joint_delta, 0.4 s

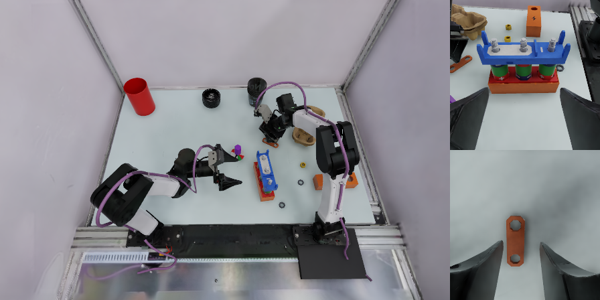R joints 14 118 82 -30 -20 -41, 430 -159 42, 29 43 -86, 86 -51 3, 46. L joints -37 87 22 61 47 3, 210 0 151, 11 -99 -5, -99 -11 1, 87. Camera -183 30 969, 51 1 -86, 0 -100 -2

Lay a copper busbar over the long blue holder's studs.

R502516473525503507501 L500500501500500500501
